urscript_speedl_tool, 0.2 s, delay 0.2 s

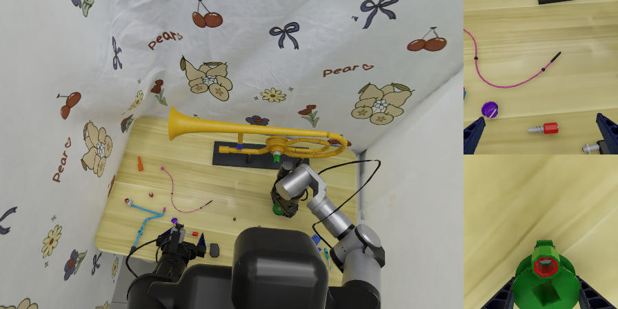R 208 1272 342, 0 100 0, 57 0 -82, 53. L -139 1182 233, 20 58 79, 97 -2 -23, 103. Camera 1292, 1 91 41, 100 -1 0

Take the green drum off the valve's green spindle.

speedl(in_tool([0.003, 0.001, -0.002, 0.00, 0.00, 0.00]), a=5) # right
rq_move(88) # right
speedl(in_tool([0.000, 0.000, 0.000, 0.00, 0.00, 0.00]), a=5) # left
rq_move(0) # left
